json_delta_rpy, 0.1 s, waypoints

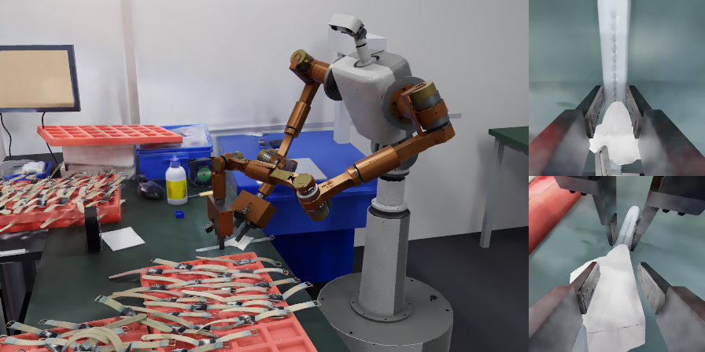R 485 56 30, 67 22 -71, 30 -95 0, 36. L 538 67 12, 1 0 -100, 0 -100 0, 20. Camera 968 1679 860, -32 -88 -34, -94 34 0

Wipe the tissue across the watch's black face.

{"right": {"position": {"x": -4.9, "y": -1.0, "z": -1.7}, "rotation": {"roll": -0.5, "pitch": 1.1, "yaw": -0.2}, "grip": 0.43}, "left": {"position": {"x": -0.3, "y": 0.9, "z": -0.1}, "rotation": {"roll": -0.1, "pitch": 0.4, "yaw": 0.0}, "grip": 0.21}}
